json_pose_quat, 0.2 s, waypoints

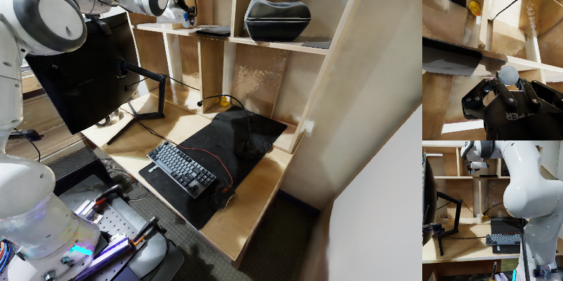R 875 227 530, 77 21 -61, -27 96 -2, 41. Camera 95 -466 626, 62 44 -65, 58 -82 -1
{"arm": {"position": [0.875, 0.227, 0.530], "rotation": [0.440, -0.126, 0.887, 0.053], "gripper": 0.041}}

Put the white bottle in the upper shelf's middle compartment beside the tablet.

{"arm": {"position": [0.899, 0.235, 0.526], "rotation": [0.452, -0.126, 0.881, 0.063], "gripper": 0.002}}
